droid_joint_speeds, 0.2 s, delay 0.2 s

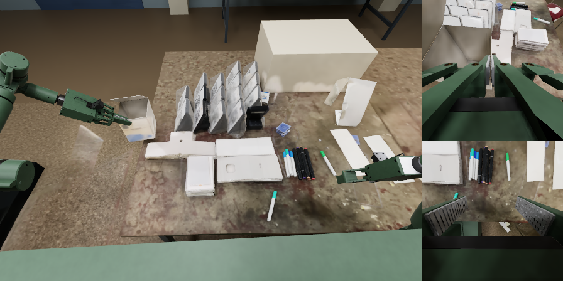R joints 122 -85 72 135 15 -147 -150, 361 -444 214, 29 -2 -96, -2 -100 2, 85. L joints -141 -77 99 -46 -62 88 80, 667 318 183, 13 -72 -68, -98 -18 0, 2. Torso joints 171. Base. Head -2 54. Camera 115 2 789, 59 -2 -81, -5 -100 -1

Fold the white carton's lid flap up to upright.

[0.00, 0.00, 0.00, 0.00, 0.00, 0.00, 0.00, 0.00, -0.01, 0.00, 0.00, 0.01, 0.00, 0.00, 0.00, 1.00, 0.000, 0.000, 0.000, 0.00, 0.00, 0.00]
